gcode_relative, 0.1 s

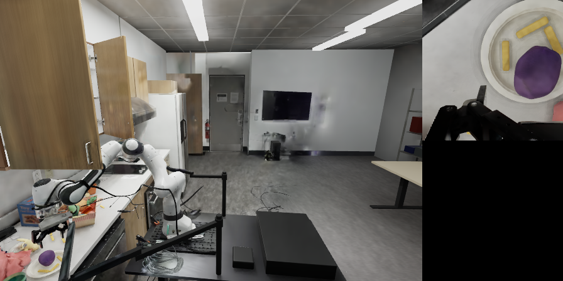R 541 350 109, 5 -1 -100, 49 87 2, 87. Camera -377 1211 887, 9 -97 -23, -100 -10 0

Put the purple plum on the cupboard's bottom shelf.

G91 G1 X0.1 Y3.1 Z-0.4 A0.0 B0.0 C0.0 S87.6
